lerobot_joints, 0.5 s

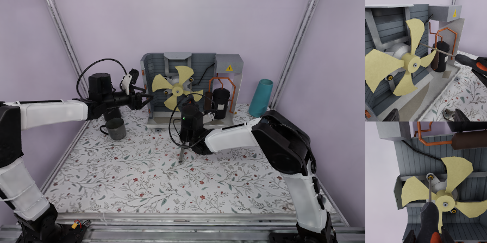R joints 53 123 80 47 56 90, 444 -45 243, 100 -6 5, 5 5 -100, 28. L joints -19 99 70 17 30 6, 456 142 278, 62 -76 -19, -77 -64 0, 60. Camera -176 -38 661, 77 4 -64, 4 -100 -1
{"right_j1.pos": 52.5, "right_j2.pos": 122.9, "right_j3.pos": 79.8, "right_j4.pos": 47.1, "right_j5.pos": 55.7, "right_j6.pos": 90.1, "right_grip.pos": 30, "left_j1.pos": -19.5, "left_j2.pos": 99.2, "left_j3.pos": 69.5, "left_j4.pos": 16.8, "left_j5.pos": 29.9, "left_j6.pos": 5.7, "left_grip.pos": 64}

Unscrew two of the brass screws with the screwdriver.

{"right_j1.pos": 51.3, "right_j2.pos": 122.7, "right_j3.pos": 77.7, "right_j4.pos": 51.0, "right_j5.pos": 51.6, "right_j6.pos": 56.7, "right_grip.pos": 0, "left_j1.pos": -19.5, "left_j2.pos": 99.2, "left_j3.pos": 69.5, "left_j4.pos": 16.8, "left_j5.pos": 29.9, "left_j6.pos": 5.7, "left_grip.pos": 65}
